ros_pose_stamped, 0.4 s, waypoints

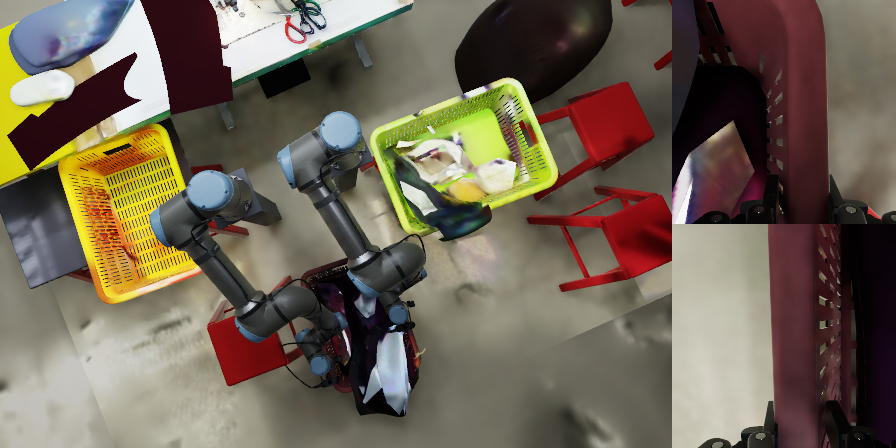R -660 -199 170, -10 -11 -99, 11 99 -12, 33. L -766 210 171, -26 2 -97, 10 100 0, 30. Camera -306 -86 2086, 6 0 -100, -41 -91 -3
right_pose: {position: {x: -0.6601, y: -0.1986, z: 0.1702}, orientation: {x: -0.057, y: -0.996, z: 0.059, w: 0.045}}
right_gripper: {position: 0.0334}
left_pose: {position: {x: -0.7660, y: 0.2097, z: 0.1706}, orientation: {x: -0.050, y: -0.990, z: -0.006, w: 0.131}}
left_gripper: {position: 0.0302}

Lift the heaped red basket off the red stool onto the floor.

right_pose: {position: {x: -0.6575, y: -0.1994, z: 0.1678}, orientation: {x: -0.058, y: -0.996, z: 0.059, w: 0.044}}
right_gripper: {position: 0.0000}
left_pose: {position: {x: -0.7623, y: 0.2114, z: 0.1662}, orientation: {x: -0.051, y: -0.991, z: -0.008, w: 0.127}}
left_gripper: {position: 0.0001}
